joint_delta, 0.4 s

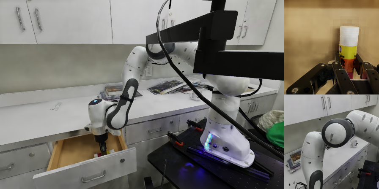R joints 20 58 21 -102 -40 151 -4, 443 405 -142, -1 -3 -100, -95 32 0, 29. Camera -173 636 466, 71 -61 -34, -65 -76 0

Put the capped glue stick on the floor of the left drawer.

R501505497502494520504471
